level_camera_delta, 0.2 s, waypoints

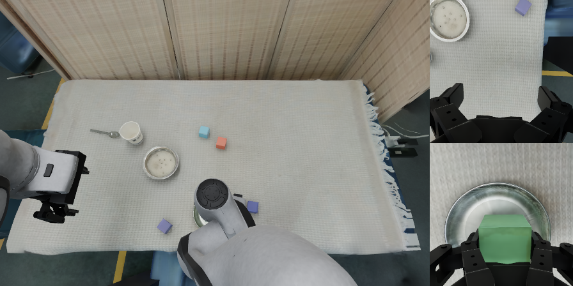R -7 818 96, 0 100 -1, -14 -1 -99, 47. L -322 540 115, 1 100 2, -5 2 -100, 85. Camera 858, 0 91 40, 100 0 0

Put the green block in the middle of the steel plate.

R500501502501502500460
